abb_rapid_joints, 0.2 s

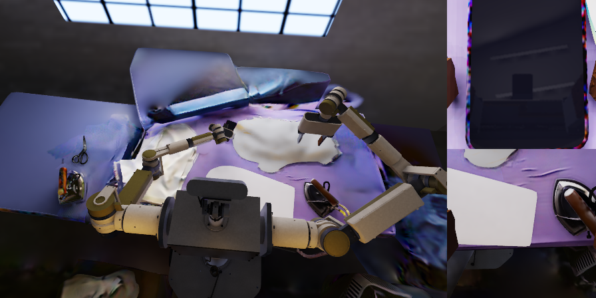R joints 28 39 -101 -67 -108 -124, 425 -381 406, -2 1 -100, -4 -100 -1, 84. L joints 24 97 -47 -50 56 -46, 676 9 17, 44 -15 -89, -31 -95 0, 84. Camera -168 -22 1323, 49 2 -87, 8 -100 2
T_ROB_R: MoveAbsJ [27.8,38.6,-101.3,-66.7,-107.9,-124.3], vmax, fine, tool0;
T_ROB_R: g_MoveTo 84.0;
T_ROB_L: MoveAbsJ [23.7,96.8,-47.1,-50.4,55.5,-46.4], vmax, fine, tool0;
T_ROB_L: g_MoveTo 83.6;

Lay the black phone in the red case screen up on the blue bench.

T_ROB_L: g_MoveTo 43.7;
